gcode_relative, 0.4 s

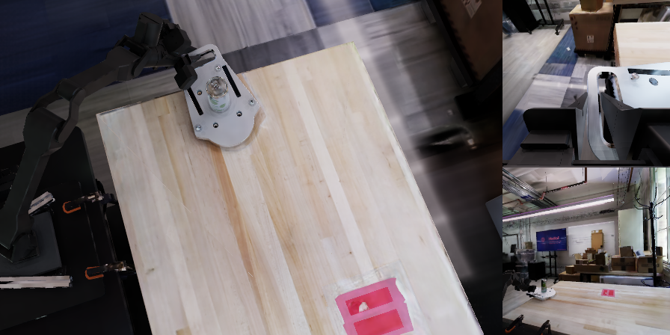R 535 373 56, 77 16 -62, 15 -99 -7, 17. Camera 464 -340 1281, 9 28 -96, 95 -31 0

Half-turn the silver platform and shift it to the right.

G91 G1 X-23.3 Y2.2 Z-0.7 A-0.1 B-0.2 C4.2 S10.1
